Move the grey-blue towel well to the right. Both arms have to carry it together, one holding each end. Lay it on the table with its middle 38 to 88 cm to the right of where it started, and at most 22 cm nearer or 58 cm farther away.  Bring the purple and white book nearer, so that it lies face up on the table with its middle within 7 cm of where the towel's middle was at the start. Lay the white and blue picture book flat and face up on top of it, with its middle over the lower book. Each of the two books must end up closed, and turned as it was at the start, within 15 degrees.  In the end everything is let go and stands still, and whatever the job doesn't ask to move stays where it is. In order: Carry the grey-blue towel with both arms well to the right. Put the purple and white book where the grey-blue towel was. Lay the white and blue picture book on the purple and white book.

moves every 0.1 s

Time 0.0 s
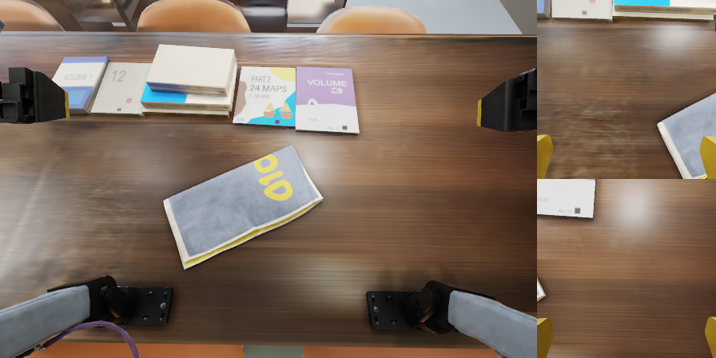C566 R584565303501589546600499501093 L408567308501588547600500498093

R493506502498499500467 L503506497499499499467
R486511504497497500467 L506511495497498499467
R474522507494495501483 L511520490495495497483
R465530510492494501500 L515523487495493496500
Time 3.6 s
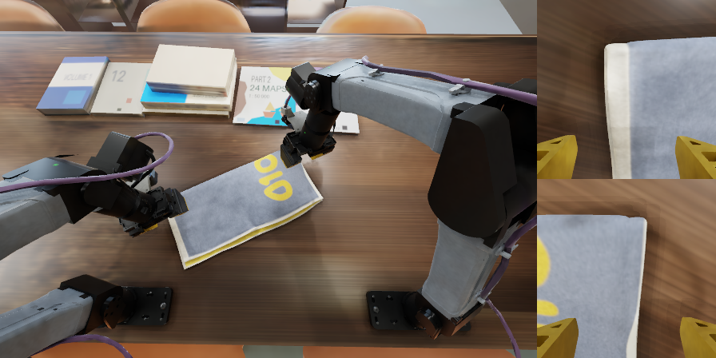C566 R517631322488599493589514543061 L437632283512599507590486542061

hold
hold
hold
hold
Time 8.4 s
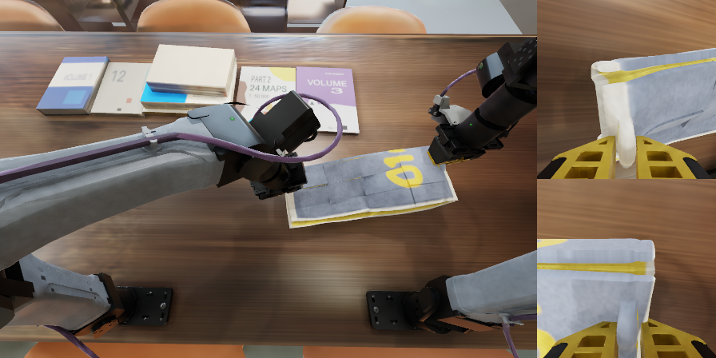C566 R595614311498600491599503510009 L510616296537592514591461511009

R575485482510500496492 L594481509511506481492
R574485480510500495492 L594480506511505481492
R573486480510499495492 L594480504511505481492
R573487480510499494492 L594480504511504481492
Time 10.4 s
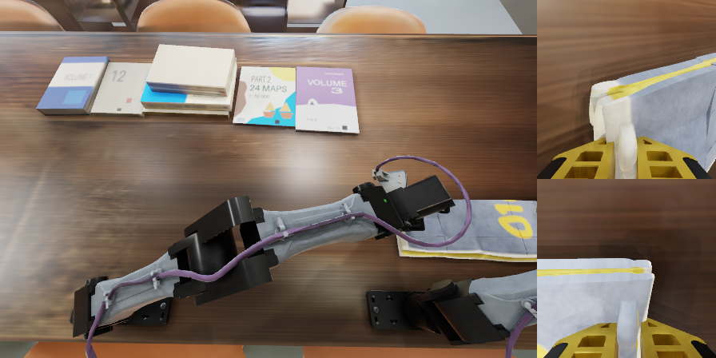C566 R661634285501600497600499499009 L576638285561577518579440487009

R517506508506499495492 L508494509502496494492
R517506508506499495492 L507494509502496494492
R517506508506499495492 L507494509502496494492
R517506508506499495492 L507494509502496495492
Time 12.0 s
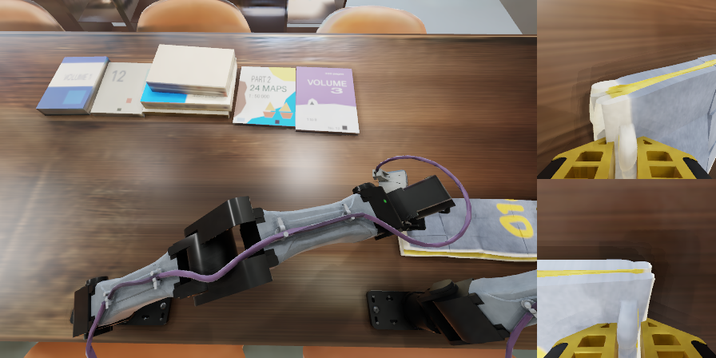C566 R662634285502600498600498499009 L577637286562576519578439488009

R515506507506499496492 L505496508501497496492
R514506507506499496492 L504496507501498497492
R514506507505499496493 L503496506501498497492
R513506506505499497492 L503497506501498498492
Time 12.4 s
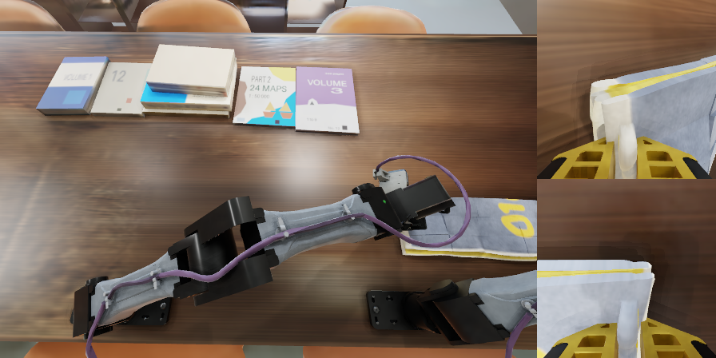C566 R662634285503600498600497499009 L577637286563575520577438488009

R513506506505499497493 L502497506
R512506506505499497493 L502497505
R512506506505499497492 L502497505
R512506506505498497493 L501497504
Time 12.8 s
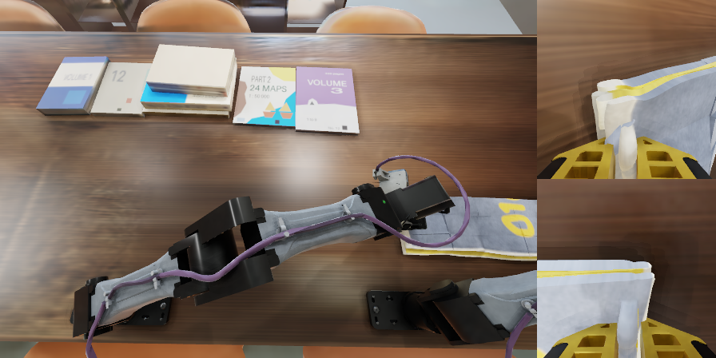C566 R663634286503600499600497498009 L578637286564574520577437489009

R512506506505498497493 L501497504
R511506506505498497493 L501497504
R511506506505498498493 L501497503
R511506506505498498493 L500498503
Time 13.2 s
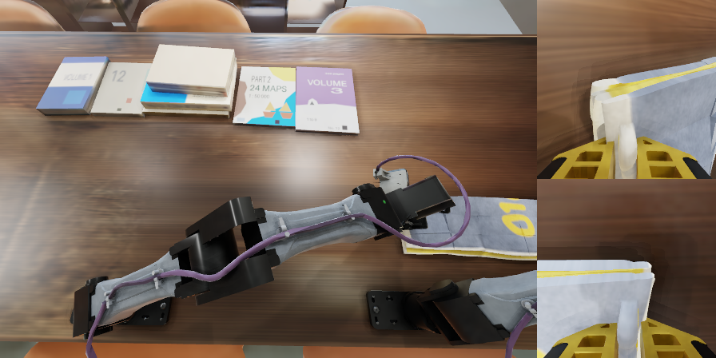C566 R663634286504600499600496498009 L578637287564574521577437489009

R510506505504498498493 L499497502
R510506505504498498493 L499498502
R510506505504498498493 L499498502
R510506505505498498493 L499498502
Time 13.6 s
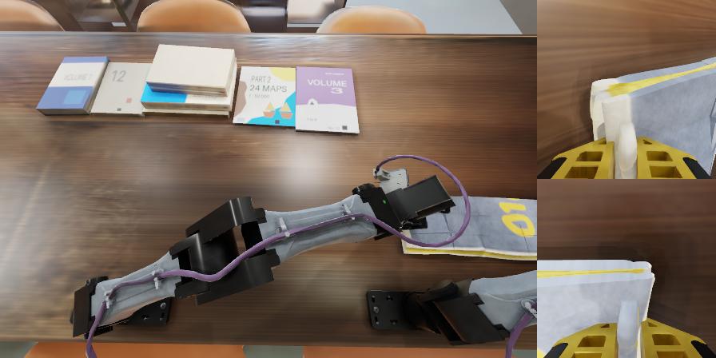C566 R663634286504600499600496498009 L578637287564574521577437489009

R510506505505498498493 L499498502
R510506505504498498493 L499498502
R510506505504498498493 L500498502
R510506505504498498493 L499498502
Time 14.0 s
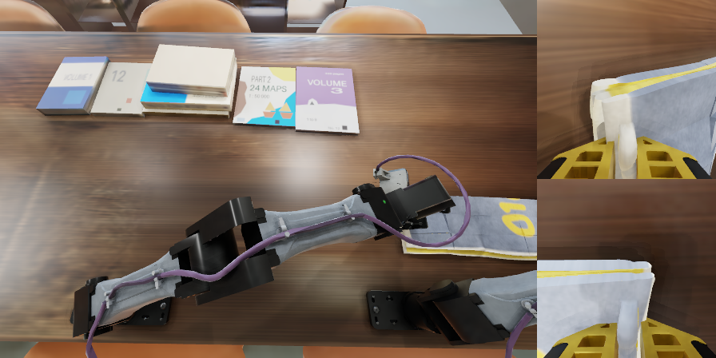C566 R663634286504600499600496498009 L578637287564574521577437489009

R510506505504498498493 L499498501
R510506505504498498493
R510506505504498498493
R510506505504498498493
R510506505504498498493
R510506505504498498493
R510506505504498498493
R510506505504498498493
R510506505504498498493
R510506505504498498493
R504500510511498498493 L494493504507500500492
R498494514518498498493 L488488508514500500492
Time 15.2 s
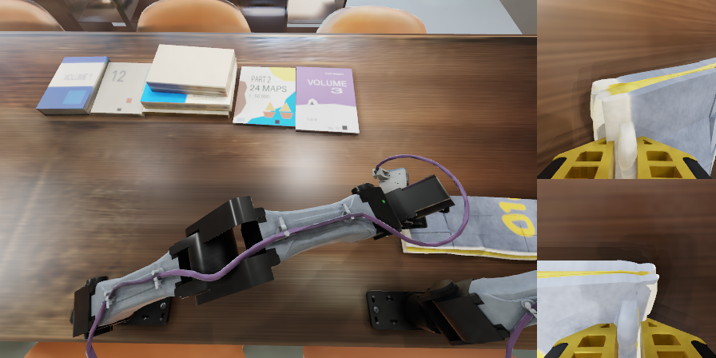C566 R663635286504600500600496498009 L578637287565573522576436488009

R492487517524498498493 L482482512521500500492
R487481522529498498493 L478476516525499501492
R485476527531497498493 L476474518528498502492
R486471528531497497493 L479471518529498501492
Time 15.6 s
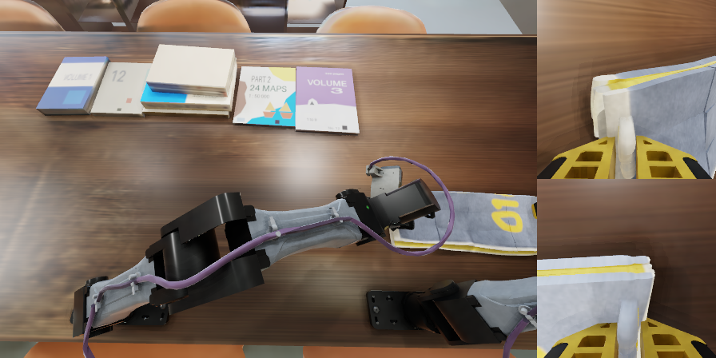C566 R657634288503598520600498496009 L571636291564568535577441475009

R488466527532497496493 L481465517529499499492
R491461527533498495493 L484460516529500498492
R499462522526499493493 L492461511523501496492
R507465519520499492493 L500464506516501495492
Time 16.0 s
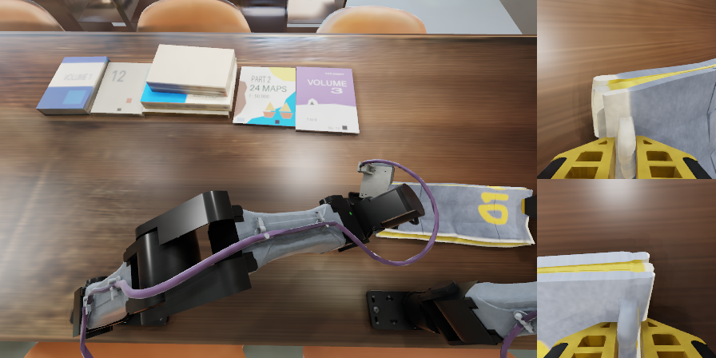C566 R651631291500592538600501496009 L565633296562561549579450464009

R512469516515499492493 L506467502510502494492
R512472512512499492493 L506470499507502495492
R511473510510499492493 L505472497505502495492
R511474509510499492493 L505473496505502495492
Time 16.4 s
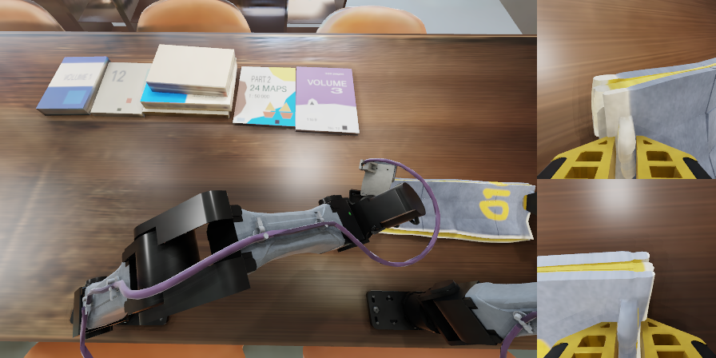C566 R651629293502590543600500496009 L565631298562558552578451462009

R510480503506499493493 L505479491501502495492
R508490495501500494493 L504489486498501497492
R506503488494500497493 L505502481493501498492
R503512483489499498493 L505510477489501499492
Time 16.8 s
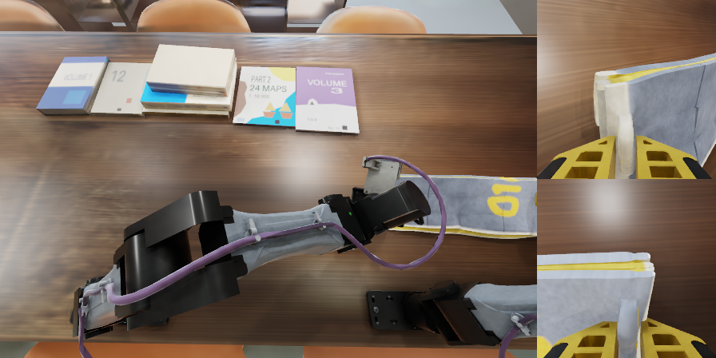C566 R654625294506588547600496495009 L566627297564556552576449461009

R503516480483498499493 L506515474483501499492
R503520476478498500493 L508518471478501500492
R504522474474498501493 L509520470475501500492
R506524474473498501493 L511521469474501500492
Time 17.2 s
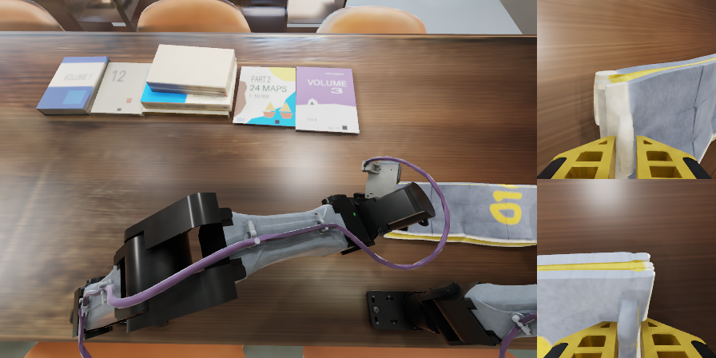C566 R655627290508593537600494495009 L567627292566561544575442468009

R505525474471498501493 L512526469473501501492
R504526473470497502493 L511533470472501503492
R504523474471497502493 L509538473474500505492
R501521475473497503493 L507544475476500506492
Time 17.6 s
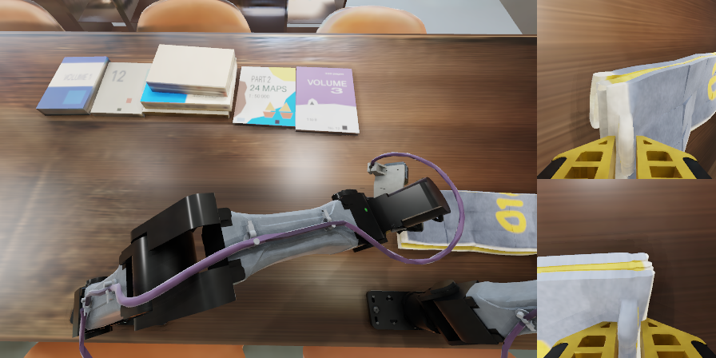C566 R659631286510597520599490495009 L571626287569565532572434480009

R496518478478497504493 L502544479481501508492
R494514482483497505493 L499541482485501508492
R492512486487497505493 L498538485489501508492
R492511488488497505493 L498537486491502507492
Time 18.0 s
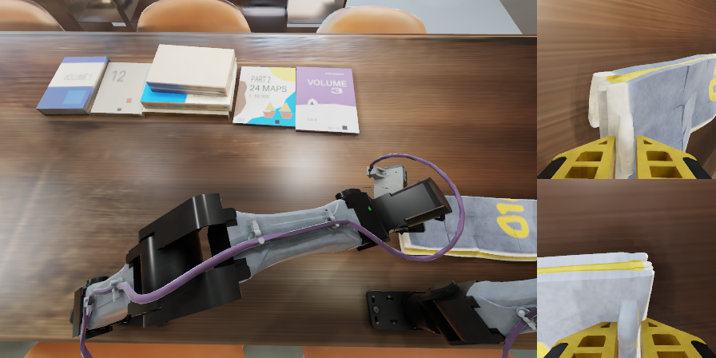C566 R660632284511599513599489496009 L572627285568567528572433485009

R492511489489496505493 L498536487492502508492
R492511490489496505493 L497537487492502508492
R492510491491497505493 L497534488493502507492
R491507492493498505493 L496527490495502506492
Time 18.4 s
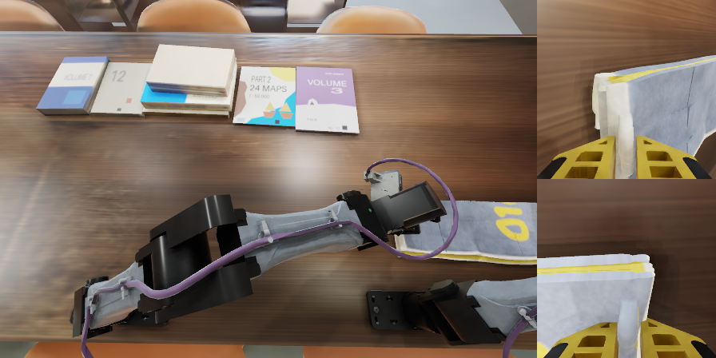C566 R660633283510599507600490498009 L572633284566571525575435488009

R492505493495499504493 L498515491496502504492
R493504495497499503493 L497511492497502503492
R493504496498499503493 L497509493498502503492
R495504497499500503493 L497508494499502503492
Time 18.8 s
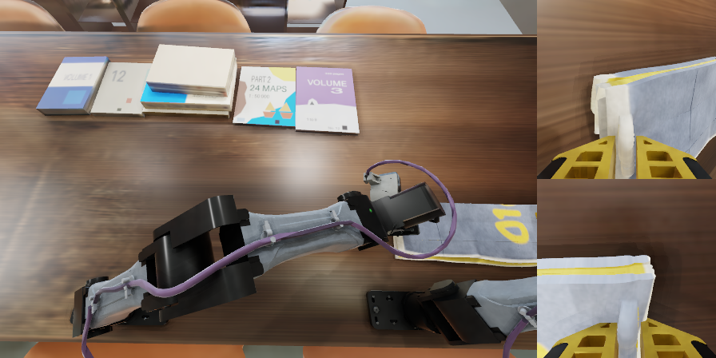C566 R659634282508600504600492499009 L572634284565572523575435489009

R495503498 L497508495499502502492
R496503499 L498507495
R496502500 L498507495
R496502500 L498506496
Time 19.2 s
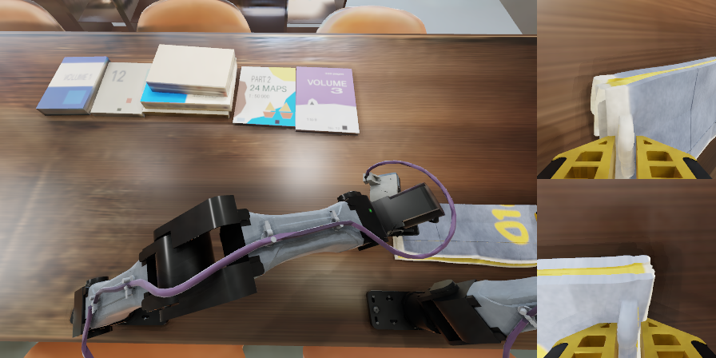C566 R659634282508600504600492499009 L572634283565572522575435489009

R497502500 L498506496
R497502500 L498505496
R497502500 L498505497
R497502500 L498505497
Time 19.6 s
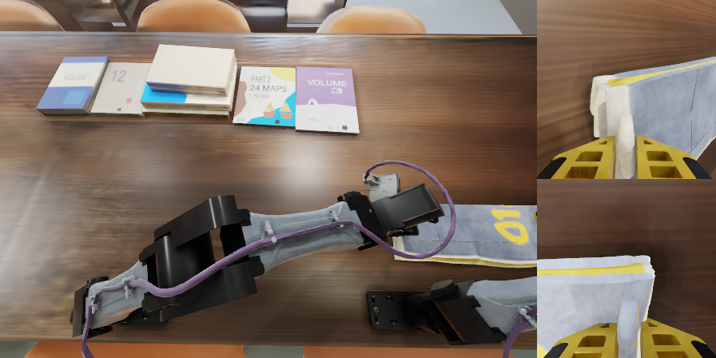C566 R658634282507600503600493499009 L572635283565572522575435489009

R498502500 L498504498
R498502500 L498504498
R498501501 L498504499
R498501501 L498503499
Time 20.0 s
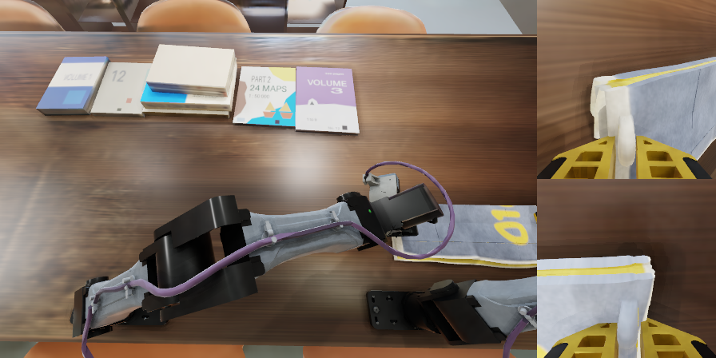C566 R658634282507600503600493499009 L572635283565573522575435489009

R499501501 L498503499
L498502499
L498502499
L498502500
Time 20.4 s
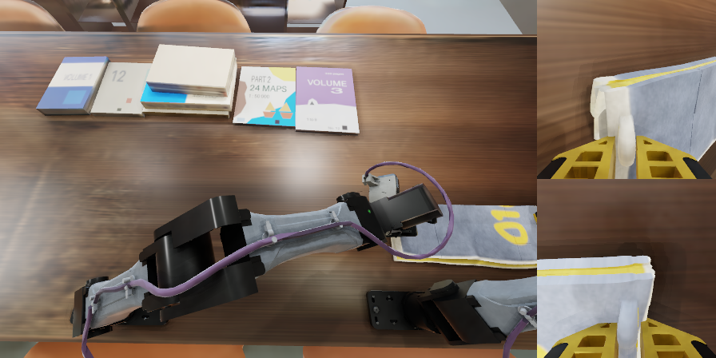C566 R658634282506600503600494499009 L572635283565573522575435489009

L498501500
R500501502 L498501500
R500501502
R500501502
R500501502
R501501501
R501501502
R501501502
R501501502
R501501502
R501501502
R501501502
R501501502
R501501502
R501501502
R501501502
R501501502
R501501502
R501501502
R501501502
R501501502
R501501502
R501501502
R501501502
R501501502
R501501502
R501501502
R501501502
R501501502
R501501502
R499497509506500499493 L497496506505500500492
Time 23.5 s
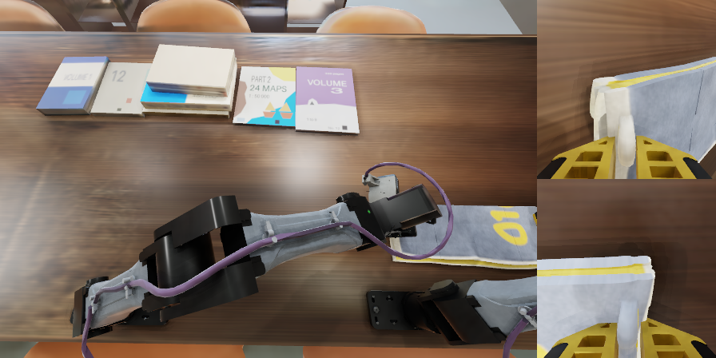C566 R657634281506600503600494499009 L571636283565573522576436489009

R496494515511500499493 L493492512510500500492
R493488524517500499493 L488486521517499500492
R490483532524500498493 L484480530522499501492
R489478540530501498493 L482476538526498500492
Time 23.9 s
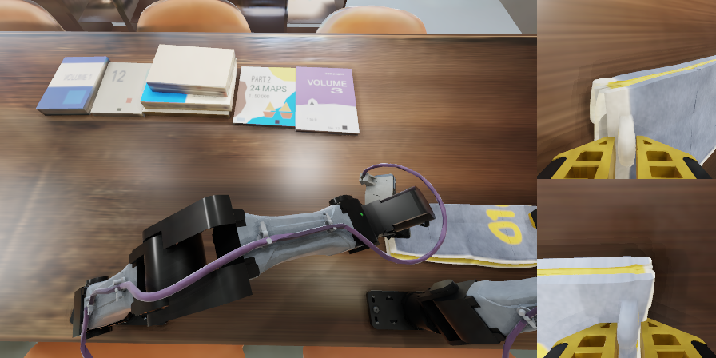C566 R654634282503600508600497499009 L568636285564571527576438481009

R493472547534501496493 L483471544529498499492
R497467553537502495493 L485465548530498497492
R500462557539502493493 L487460550531498495492
R505459557537502490492 L491457547529498493492
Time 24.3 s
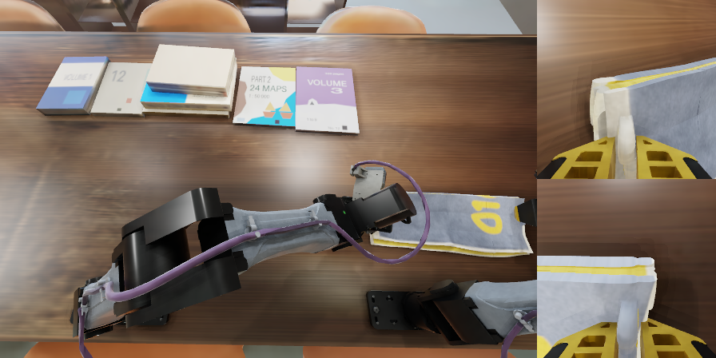C566 R646634287496597525600504498009 L560636293561567541579448467009

R510456556536502488493 L495453542527498492492
R516457549530502487492 L502454533521498491492
R521458541526502487492 L507454525516498490492
R524460535523502487492 L509456519512498489492
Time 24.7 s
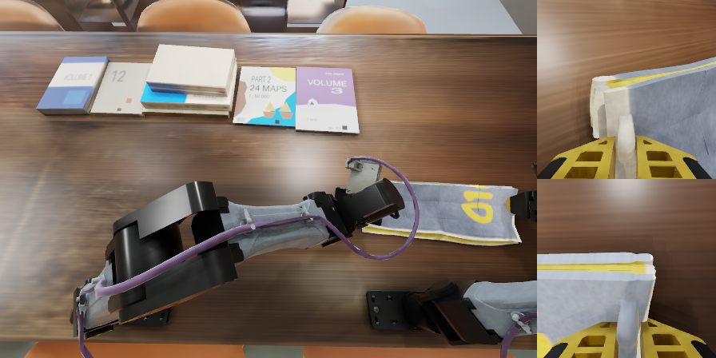C566 R644633292495593536600506498009 L558635299560563549580454461009

R524461532521503487492 L510457516510498489492
R524461531520503487492 L510458514508499489492
R524462530519503487492 L510458514508499489492
R523464527518502487492 L510461512506499489492
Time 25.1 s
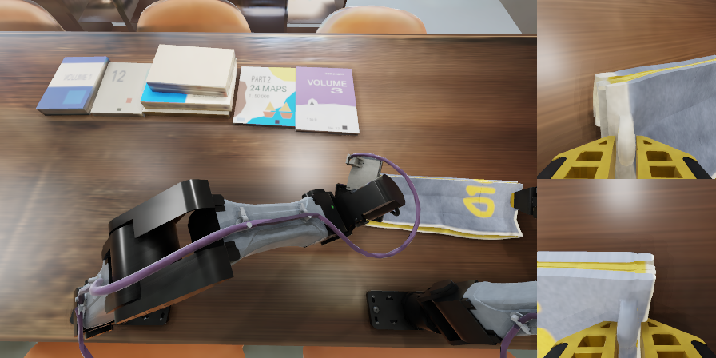C566 R645630295499591542600503497009 L558631301561559552579455459009

R518470522515501489493 L510468507505499490492
R516479517511501491493 L509478504503499492492
R513489511506500493493 L506488503502499495492
R510496506503500495492 L504495502
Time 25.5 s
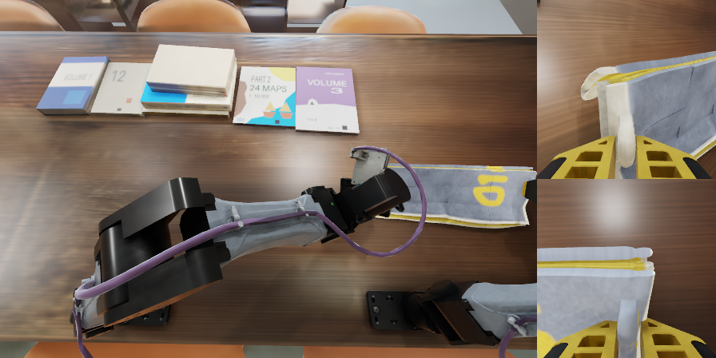C566 R648624300504586551600498496009 L560625303565553554576451458009

R508499503501500496493 L502498501
R507500501500500497492
R506501500
R505501499
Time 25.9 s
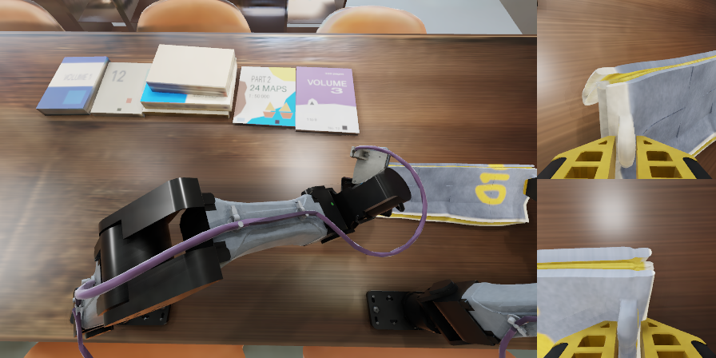C566 R648623301505585553600496496009 L560624303566552555575450457009

R504501499
R503501499
R503502498 L500502500
R503502498 L499503500
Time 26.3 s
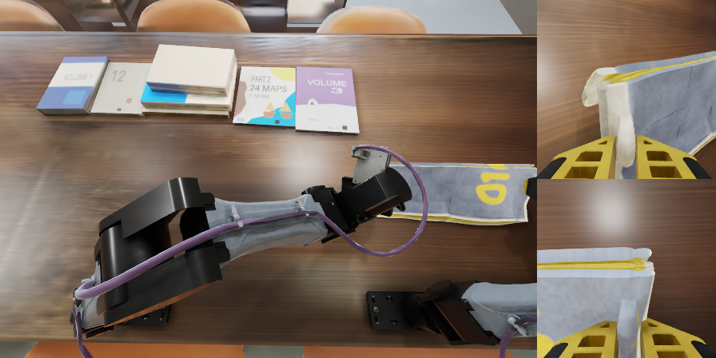C566 R648623301506585553600496496009 L561624303566552555575450457009

R503502498 L499503500
R502502498 L499503500
R502502498 L499503500
R502502498 L499503500
R502501498 L499503500
R502502499 L499503500
R502501499 L499503501
L499503501
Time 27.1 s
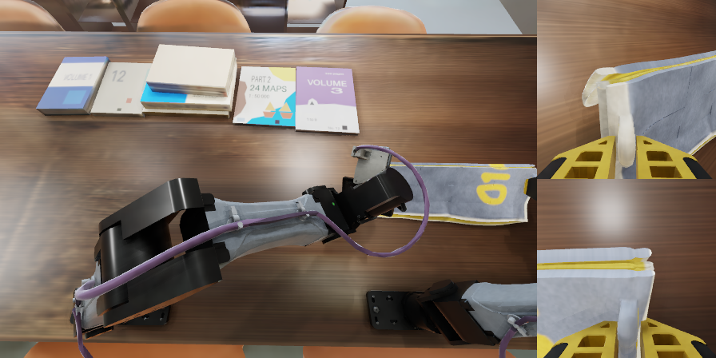C566 R649623301506585553600495496009 L561624303566552555575450457009

R507503499498500500492 L505506500498500501492
R513506498497500500492 L511508500497500500492
R523510497495500500492 L521513499495500501492
R528515493493500501492 L525523498493500501492
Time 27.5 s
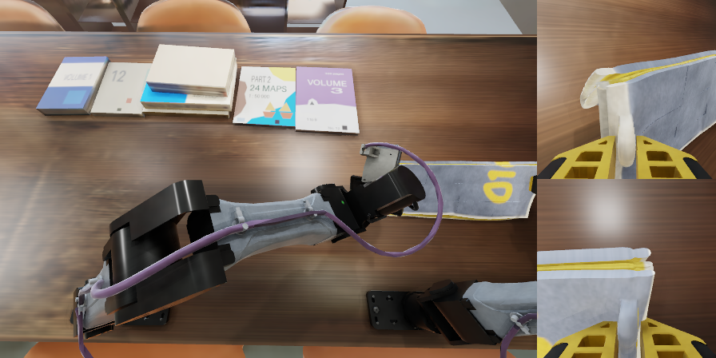C566 R654623303507585552600494496009 L566622303567551554574448457009

R524518485492500502492 L522528493492500502492
R517518478491500502493 L515528488492500502492
R509516474492500502493 L508526483492500503492
R506513474493500501493 L505524482493500502492
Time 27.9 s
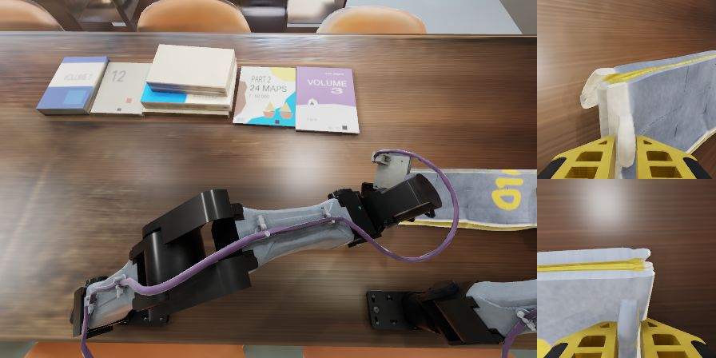C566 R660627299507588547600494496009 L572625299567554551574446460009

R504512474494499501493 L503523482494499502492
R503512475495499502493 L502524482494499503492
R502514474493499502493 L502526483493499503492
R501515474491500503493 L501527483491499504492
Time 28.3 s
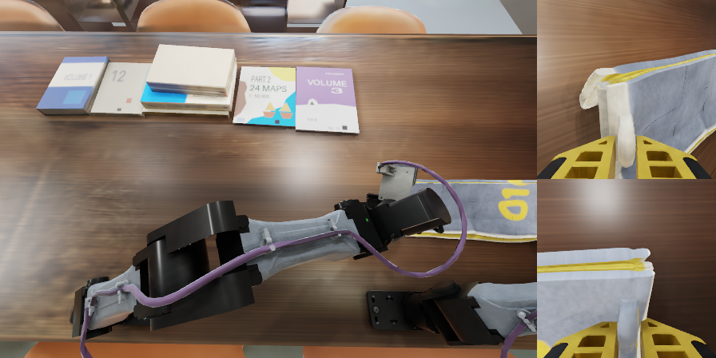C566 R662628293508590543600493496009 L574626292568556548573444462009

R501516473486500503493 L502528482486499504492
R502516472481499503493 L504528481481499504492
R503516472477499503493 L505528479476500503492
R502517471475500503493 L505528478473500503492
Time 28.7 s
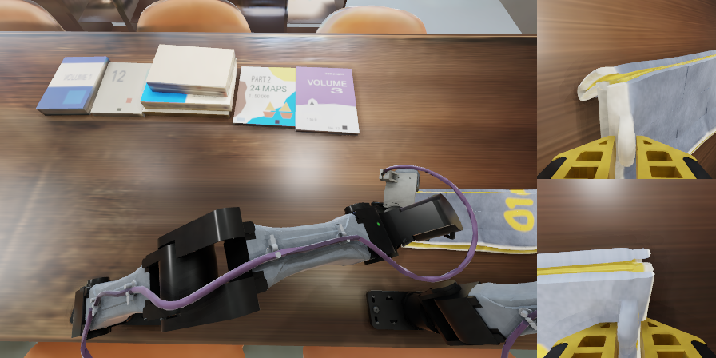C566 R664630287509595531600492497009 L576628287567562541574439471009

R498520471472500504493 L503531479472501504492
R496524471470500504493 L501533480471501505492
R492524474475500505493 L498533484477502505492
R490524475481501506493 L495532488483503505492
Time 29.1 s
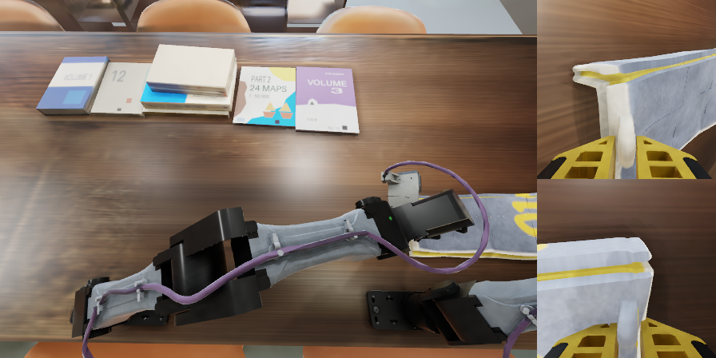C566 R667630286511598516599488501009 L579628284567568531574434484009

R489525475485502507493 L493532489487503505492
R489525477487502507493 L493532491490504506492
R488526478488502508493 L493532492491504506492
R488526479488502508493 L493532493492504506492
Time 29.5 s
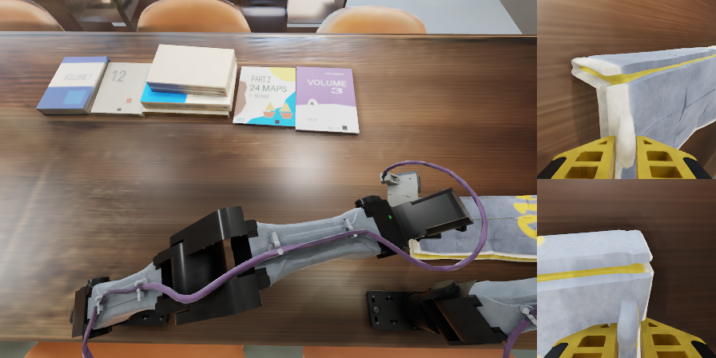C566 R667630285512598513599488501009 L579629283568568528573433487009

R488526480489502508493 L493530493493503506492
R488525482490502508493 L493528494494503506492
R488525483491502508493 L492525495495502507492
R488525484491502508493 L490523496497501507492
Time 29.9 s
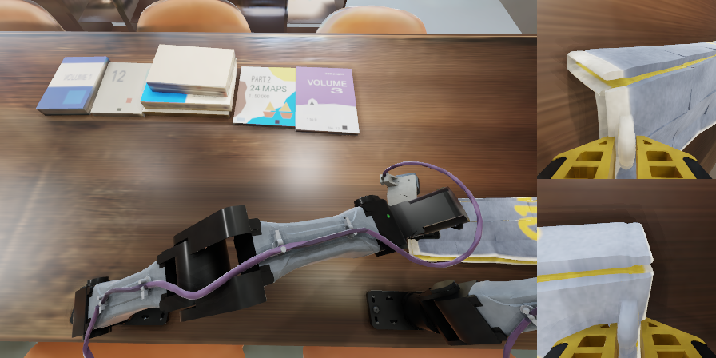C566 R667630283512599510599488500009 L580630282569568524572431488009

R488525486492502508493 L489522497497501507492
R488525488493501508493 L488521497498501507492
R488524490494501508493 L488521498498500508492
R488524493495501508493 L488520499499500508492
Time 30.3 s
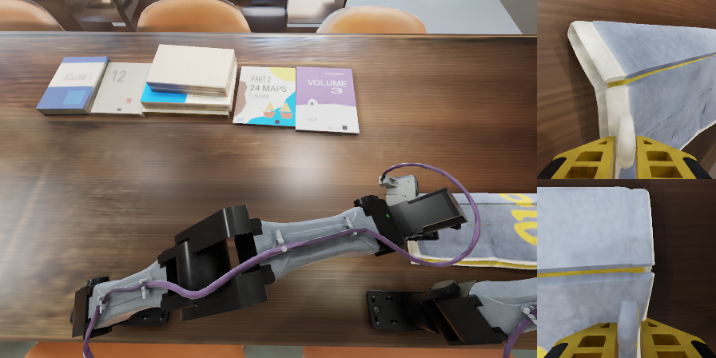C566 R667632281510599505599490500009 L579633281568571521573433489009

R488521495497501507493 L490517501500500506492
R491510498499501504493 L496502499
R492502499 L497499500
R492501499 L497499500
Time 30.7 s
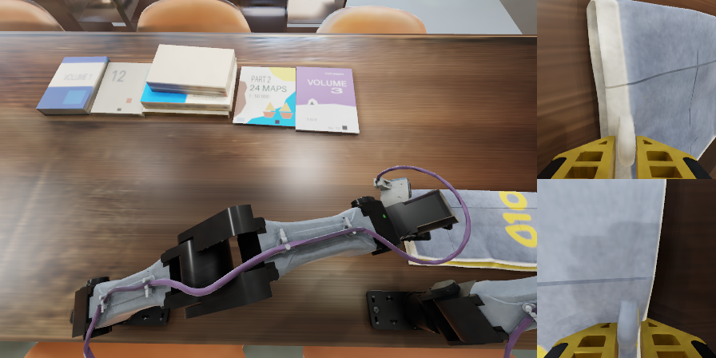C566 R666636280508600503600492500009 L578636281566572521575434490009

R492501499 L497498500
R492501498 L496498500
R493500498 L497498500
R493500497 L497498500
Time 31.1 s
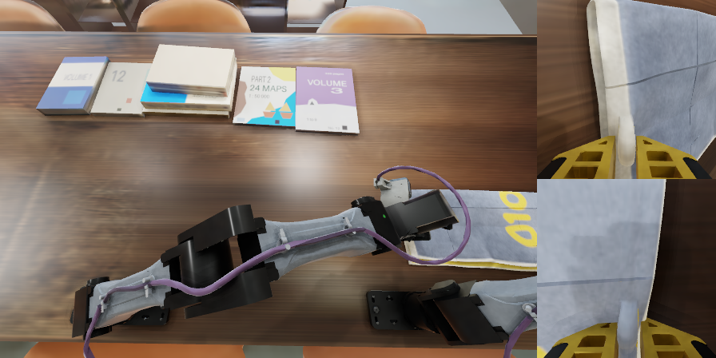C566 R666636280508600503600492500009 L578636281566572521575434490009

R493500497499500503538 L497498500501500502537
R493500497499500503538 L497498500501500502537
R491500498499500503526 L500495500502500500525
R482502496499500508500 L500496501
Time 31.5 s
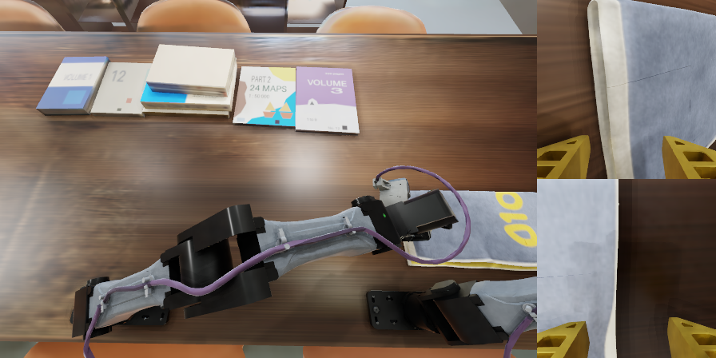C566 R669636281513599504599487499045 L577637281565573520576435490043

R482502495498500508500 L500497501
R482502496498500508500 L500497501
R482502496498500508500 L500497501
R483494497499500507500 L496489501
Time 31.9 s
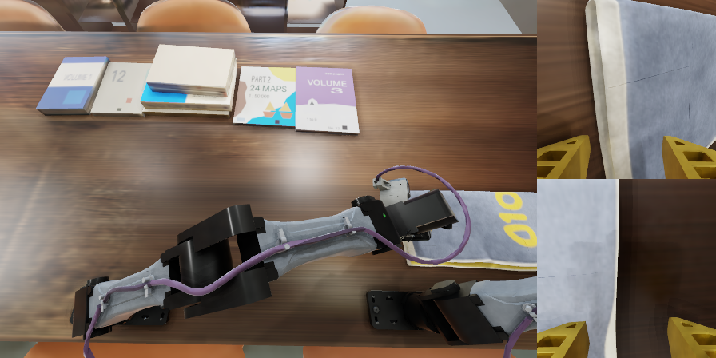C566 R669636281512599504599488499045 L577637281565573520576435490043

R484487499499500507500 L492482501
R484474503499500506500 L485469502
R488462509500500504500 L481457503
R475458523502499503500 L474452515504501500500
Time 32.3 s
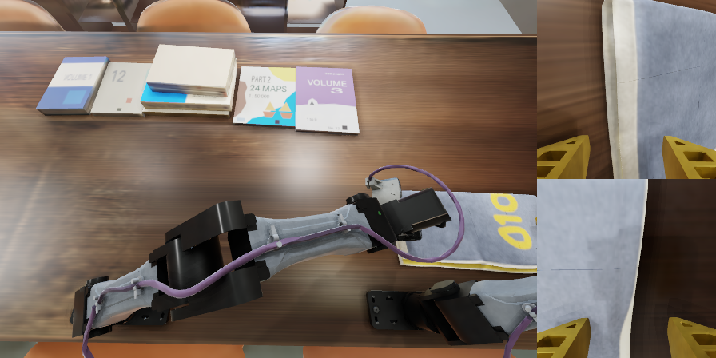C566 R662633280502600499600498500045 L570637281559578520580441492044

R463458535504500501500 L472447526507502498500
R448465542505500501500 L473446536509503496500
R438474544506501503500 L477446541510504494500
R434484542506503505500 L483445541511505492500
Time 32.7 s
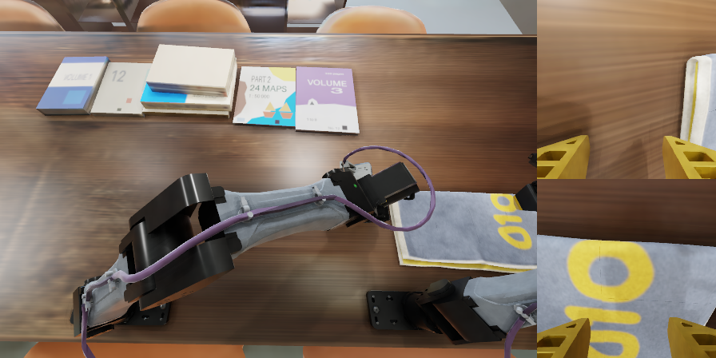C566 R643627291495600499600505504045 L553637292547586521588453493044

R436488541506505505500 L487444539512507491500
R437488543507505505500 L488444539512508490500
R437486545508506505500 L489443540513508490500
R437486546508506505500 L489442542514508490500
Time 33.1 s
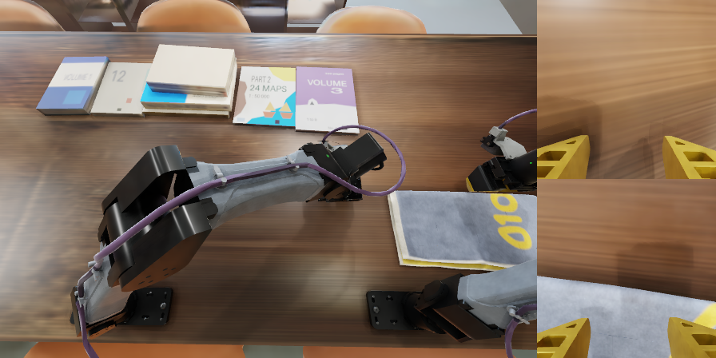C566 R620627303487599499599514505045 L540638304541589522591460490044

R436486546508506506500 L489442543514508490500
R435487547508506506500 L490441543515508490500
R435487547508506507500 L490441544515508490500
R434488549509506507500 L492440544516509490500
